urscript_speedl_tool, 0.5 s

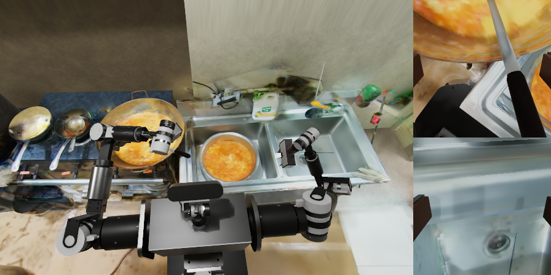R 413 1203 588, 0 97 24, -2 -24 97, 74. L -219 940 534, -22 94 24, 75 1 66, 74. Camera 1255, -2 85 52, 100 2 0

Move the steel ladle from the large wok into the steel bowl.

speedl(in_tool([0.000, 0.000, 0.000, 0.00, 0.00, 0.00]), a=5) # right
rq_move(0) # right
speedl(in_tool([-0.042, 0.067, -0.014, 0.10, 0.00, -0.30]), a=5) # left
rq_move(0) # left
